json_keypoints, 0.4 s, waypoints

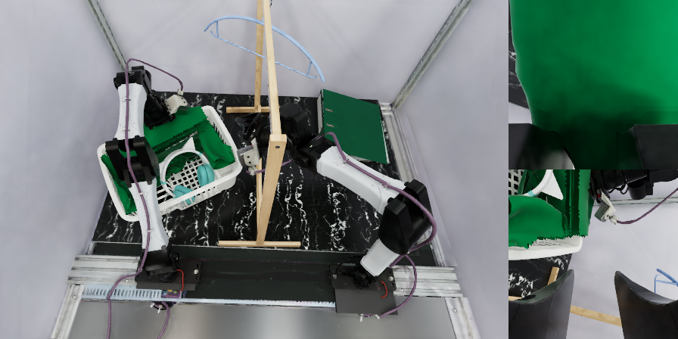R 362 93 292, 26 92 -28, 26 22 94, 46. L 465 395 126, 14 -21 -97, -86 -51 -2, 20. Camera -135 45 918, 50 0 -87, 3 -100 2
{"right": {"points": [330.6, -17.3, 325.8, 353.6, 86.3, 260.7, 370.6, 100.5, 322.8]}, "left": {"points": [448.2, 420.4, 241.9, 447.8, 385.1, 125.5, 482.5, 405.5, 126.1]}}

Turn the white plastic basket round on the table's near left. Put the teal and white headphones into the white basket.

{"right": {"points": [317.3, -70.2, 311.0, 348.8, 28.2, 241.7, 369.5, 42.4, 302.3]}, "left": {"points": [452.6, 409.7, 248.1, 458.3, 380.2, 131.5, 477.7, 385.0, 133.0]}}
